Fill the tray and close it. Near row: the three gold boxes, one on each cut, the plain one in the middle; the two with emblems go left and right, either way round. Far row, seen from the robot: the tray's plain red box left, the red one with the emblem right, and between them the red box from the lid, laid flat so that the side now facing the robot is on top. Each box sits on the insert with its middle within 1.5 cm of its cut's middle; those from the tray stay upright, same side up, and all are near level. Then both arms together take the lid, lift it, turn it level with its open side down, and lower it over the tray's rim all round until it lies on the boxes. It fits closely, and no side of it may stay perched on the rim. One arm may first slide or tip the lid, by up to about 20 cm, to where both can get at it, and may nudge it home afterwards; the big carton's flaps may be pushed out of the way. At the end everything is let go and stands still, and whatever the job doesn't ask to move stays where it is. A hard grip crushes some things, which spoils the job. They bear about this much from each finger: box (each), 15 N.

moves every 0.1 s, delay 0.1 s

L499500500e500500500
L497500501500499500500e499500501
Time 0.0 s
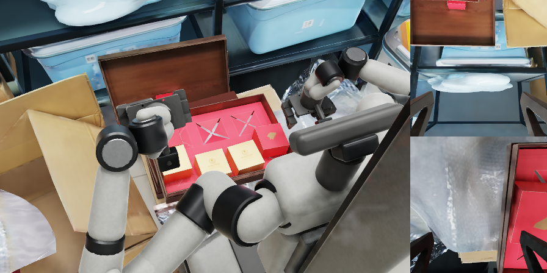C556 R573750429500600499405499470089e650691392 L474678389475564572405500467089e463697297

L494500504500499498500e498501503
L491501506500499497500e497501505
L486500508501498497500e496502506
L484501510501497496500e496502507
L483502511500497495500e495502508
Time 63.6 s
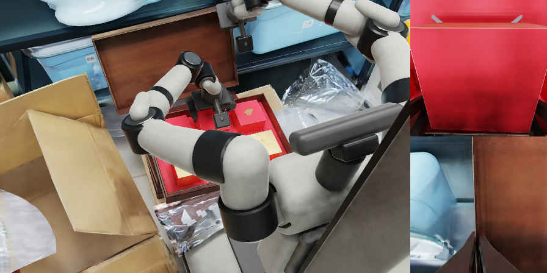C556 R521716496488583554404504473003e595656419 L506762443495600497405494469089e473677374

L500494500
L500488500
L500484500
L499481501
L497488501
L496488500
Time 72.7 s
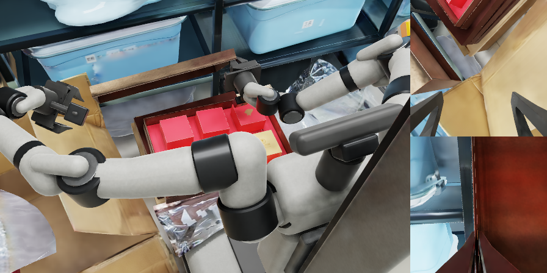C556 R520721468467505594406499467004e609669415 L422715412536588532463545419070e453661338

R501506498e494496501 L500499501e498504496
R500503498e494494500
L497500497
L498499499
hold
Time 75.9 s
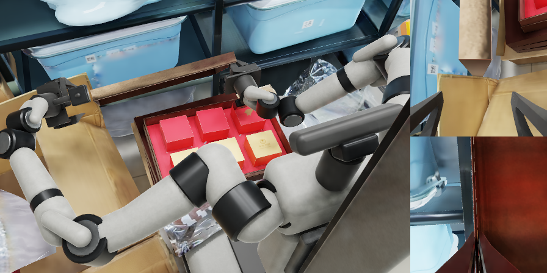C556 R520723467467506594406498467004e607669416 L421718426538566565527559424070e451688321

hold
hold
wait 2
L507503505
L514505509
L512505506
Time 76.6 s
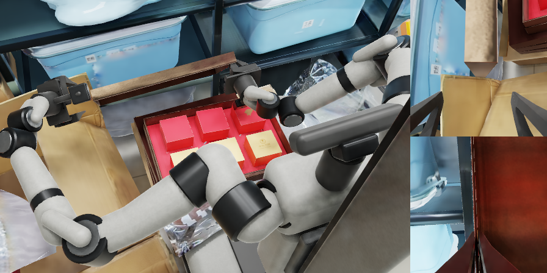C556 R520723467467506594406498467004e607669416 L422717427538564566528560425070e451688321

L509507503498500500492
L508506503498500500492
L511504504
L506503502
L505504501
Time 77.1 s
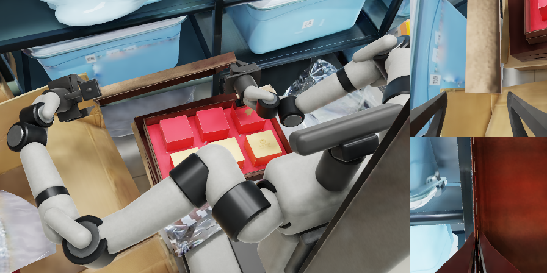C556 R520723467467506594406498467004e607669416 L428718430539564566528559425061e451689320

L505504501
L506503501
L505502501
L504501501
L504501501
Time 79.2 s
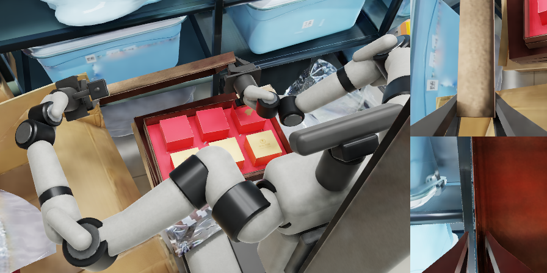C556 R520722467467506594406498467017e608668416 L431719431538565565528559424030e451689319

hold
R502501494500500500510
R504500489499500500510
R505500484499500500506
R507500485
R509502486e495490499
R507501489e493489499
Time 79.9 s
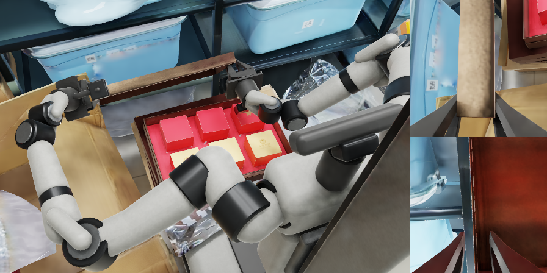C556 R523722461467506594406498467025e608666415 L431720431538565565528559424030e451689319

R505500491498500501505
R507501491495500502505
R509504491494500501500
R514507498491501501500
R515507502487500502500
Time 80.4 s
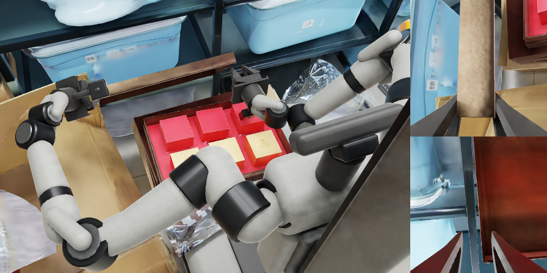C556 R526723457467513593406494467029e610662414 L431720431538565565528559424030e451689319

R515506503487500502500
R514504506489501503500
R513505507488501503500
R512506506489500502500
R512505506489500502506
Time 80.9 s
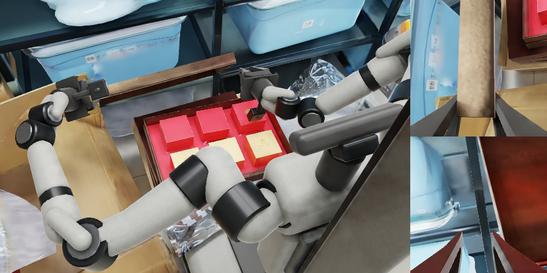C556 R532725459466530589406484470029e618659411 L431720431538565565528559424030e451689319

R512506507487501503506
R510504505490501502500
R510505505490500502500
R509507504487500503500
R509504507485501504500
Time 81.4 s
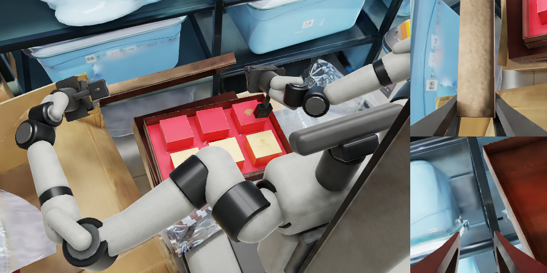C556 R536728462465545582407475474034e624656408 L431720431538565565528559424030e451689319

R508506505484500503500
R506505504484500503507
R505506504484501503507
R503506505483501504509
R502506506482501504506
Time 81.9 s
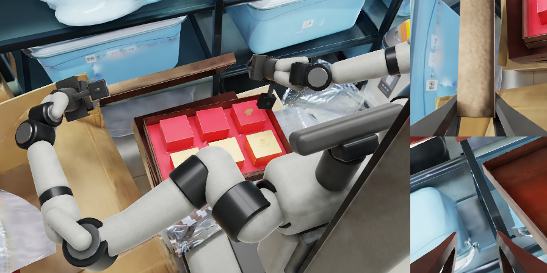C556 R537729465462566565409462484042e629653405 L431720431538565565528559424030e451689319

R502505506482501503508
R499504505482501504506
R496504504481501504509
R494504503481500504506
R489503501480500504508
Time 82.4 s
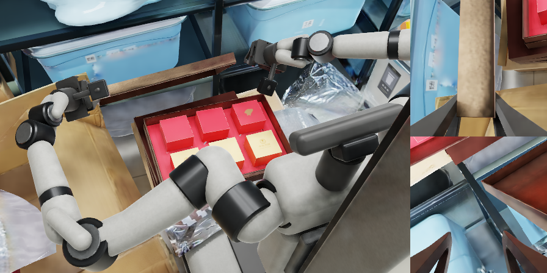C556 R537728468458579545411455497053e628653406 L431720431538565565528559424030e451689319

R488503501480500504506
R488504501480500503509
R488505500482500503506
R492505499488500502500
R492505498489500502506
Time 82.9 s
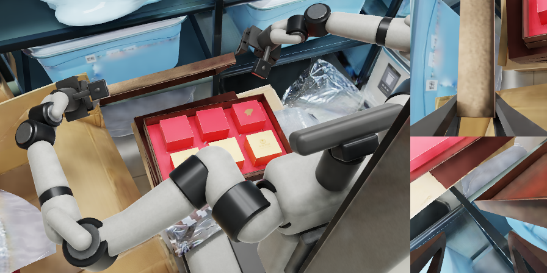C556 R531727470452586519414450512064e623657411 L431720431538565565528559424030e451689319

R492504498487500502506
R492503500488501501500
R492503498489500501506
R491503498489500502506
R492503499490500502500
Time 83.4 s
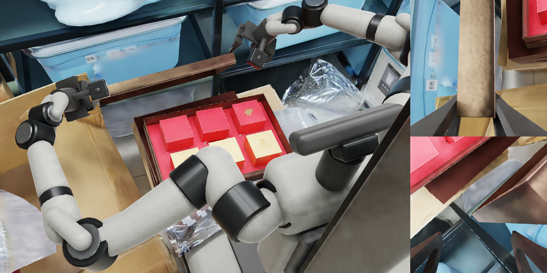C556 R528726471450586504416450521072e618661415 L431720431538565565528559424030e451689319

R494504498491500501500
R494504498492500501506
R495503499492500501506e493513505
R495504498492500501500e493514505
R495505497492500501500
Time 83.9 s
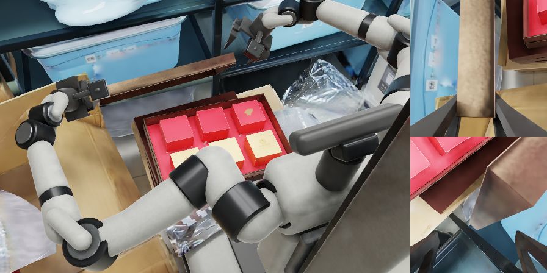C556 R525725472447585493417451528079e613665417 L431720431538565565528559424030e451689319

R495505497492500501500
R496503499494500501500
R496503499494500501506
R495504498493500501506
R494503498492500502500
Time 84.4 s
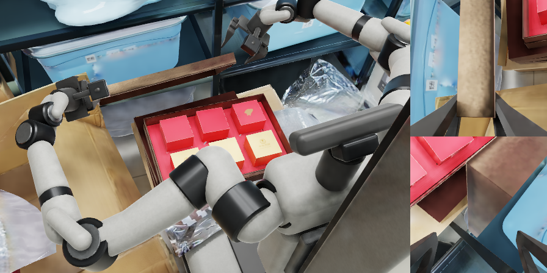C556 R523725472446583484418453534084e609669419 L431720431538565565528559424030e451689319

R494503498492499502500
R495503498492500501500
R496504497494500501500
R497504497497499501500
R499504498
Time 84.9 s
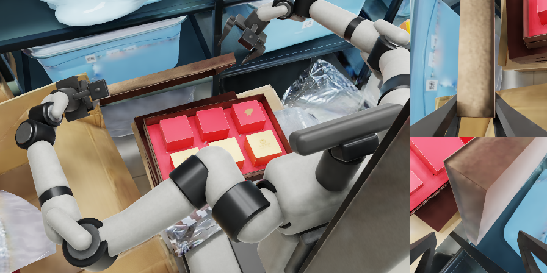C556 R521725472444580477419454537084e606671420 L431720431538565565528559424030e451689319

R500504498
R500504498
R500504498
R500503499
hold
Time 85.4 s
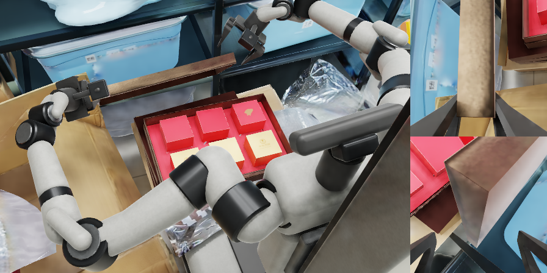C556 R521725472444579476419454537084e605672420 L431720431538565565528559424030e451689319

hold
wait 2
R497501497500500499500
R494501495500500498500
R491500494501499497500
R491499494501498498500
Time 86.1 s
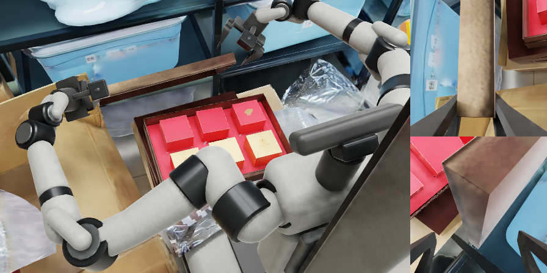C556 R520727471445580475419456538084e605672420 L431720431538565565528559424030e451689319

R491497495502498498500
R494499495502499497500
R494500495502499497500
R496499497
R497500498
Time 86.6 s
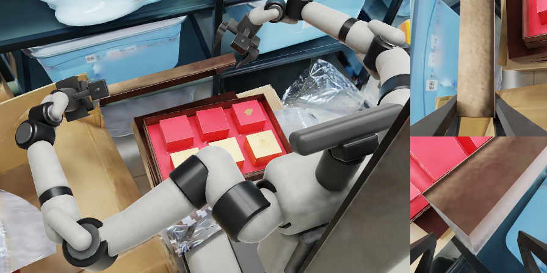C556 R517726469447581475417458537084e604671420 L431720431538565565528559424030e451689319

R497502497
R497503496
R497502497
R497501497
R497501498
